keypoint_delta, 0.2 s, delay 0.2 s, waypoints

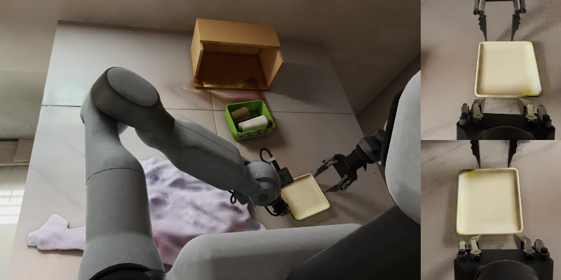R 541 830 415, -30 95 -14, -39 1 92, 60. L 400 837 353, 58 78 24, 39 -1 -92, 60. Camera 857, 17 83 53, 98 -21 0

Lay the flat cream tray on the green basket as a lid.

R492493502493500503496498494 L503487506502498509503497500
